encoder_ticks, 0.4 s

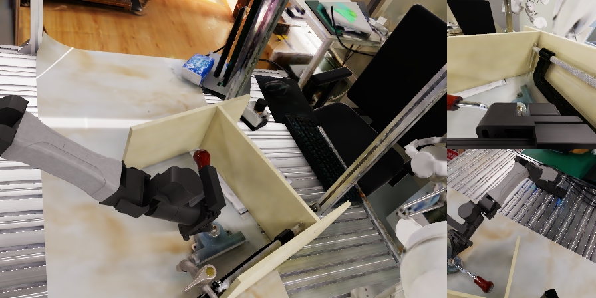R joints -14 150 122 4 -9 -5, 680 -145 50, 91 -6 -41, -6 -100 1, 0. Camera 325 -509 765, 45 57 -68, 89 -30 34
1889,3759,3436,2090,1943,1992,0

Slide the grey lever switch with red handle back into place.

1888,3778,3460,2054,1925,1989,0
